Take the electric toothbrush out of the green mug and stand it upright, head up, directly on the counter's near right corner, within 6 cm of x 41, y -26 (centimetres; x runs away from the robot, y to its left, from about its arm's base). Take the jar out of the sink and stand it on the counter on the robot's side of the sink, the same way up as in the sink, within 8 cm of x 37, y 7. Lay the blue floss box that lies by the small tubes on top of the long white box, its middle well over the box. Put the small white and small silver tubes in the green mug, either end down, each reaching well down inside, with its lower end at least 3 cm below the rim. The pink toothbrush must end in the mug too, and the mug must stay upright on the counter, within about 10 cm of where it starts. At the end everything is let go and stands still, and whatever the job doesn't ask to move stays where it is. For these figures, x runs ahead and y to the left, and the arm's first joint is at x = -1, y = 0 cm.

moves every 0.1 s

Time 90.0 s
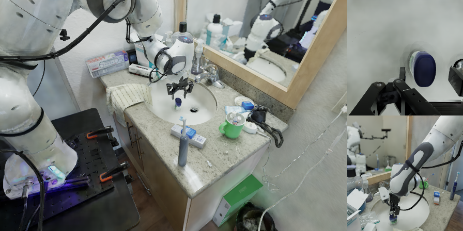C544 R511671458496599512598502520065e454529386

hold
hold
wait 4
R501510500
R501517499
R502523500
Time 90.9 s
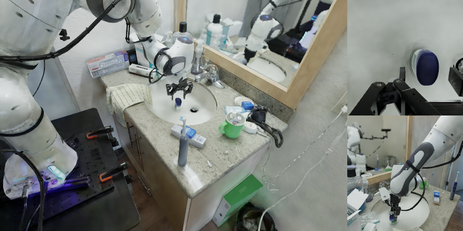C544 R510671457495599512598502519065e454528386

R503526501
R504526503500500498500
R505524505
R505521506
R506520507
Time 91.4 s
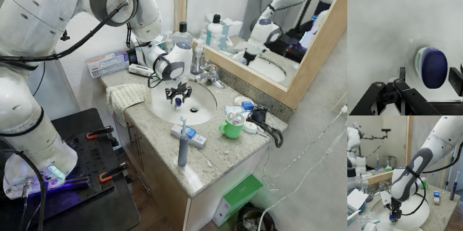C544 R509678455496599510598502519065e455531388

R507519507
R508519508
R508517508
R508514509
R507512509
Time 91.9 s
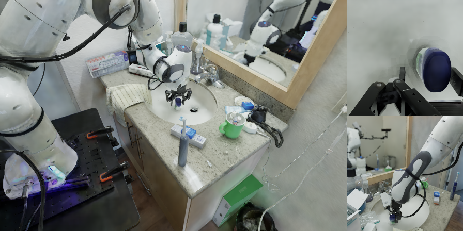C544 R509680455496599510598502519065e455533388

R507510509
R507510508
R507510508501499499460
R506509507501499499460
R505507505501499500460
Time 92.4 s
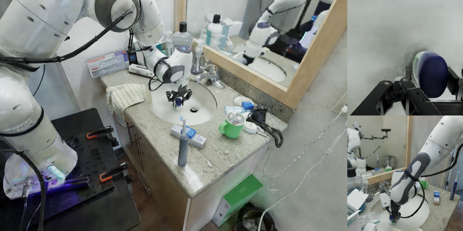C544 R511682456497599511598501519045e456535389

R503504503500499500460
R502501501500499500460
R499497499500499500464
R498497498500499500464
R498497498500499500464
R498497498
R498497498
R498497498
R498497498
R498497498
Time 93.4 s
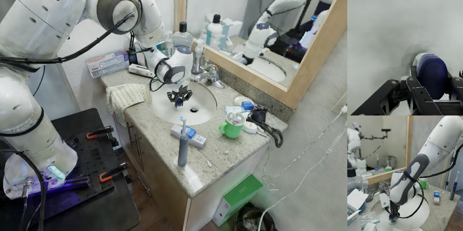C544 R512683457497599511598501519037e456537390

R498497498
R498497498
R498497498
R498497498
R498497497
R497497497
R498497498
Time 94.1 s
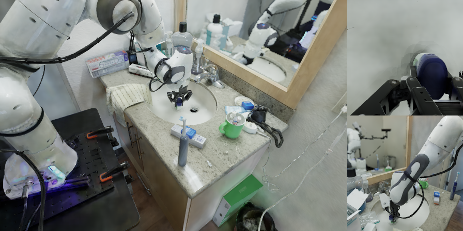C544 R511683457497599512598501520037e456537389

R498497498
R499498499
hold
hold
hold
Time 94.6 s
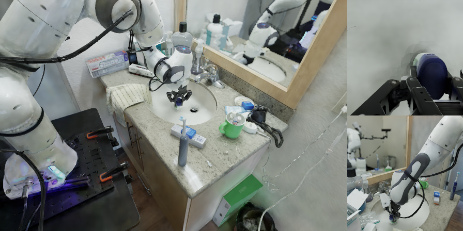C544 R511682457497599511598501520037e456535389

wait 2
R506490503
R511480507
R504469490
R494462471
R480456454
R469451443
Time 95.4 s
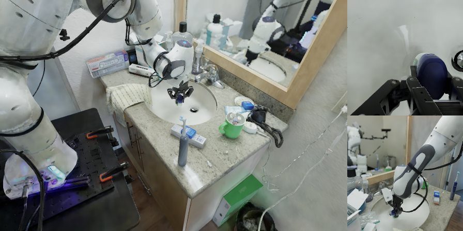C544 R512672451498599512598500520036e453526384

R462447441
R458445442
R457446445
R458449447
R458451448
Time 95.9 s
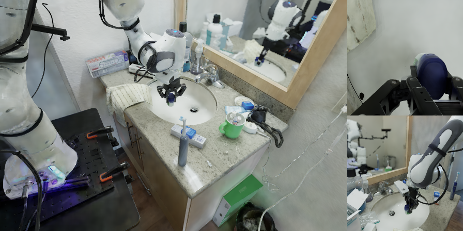C544 R499654431496599511598501520036e441507371

R459452449
R463458453
R466463457
R468467460
R476475471
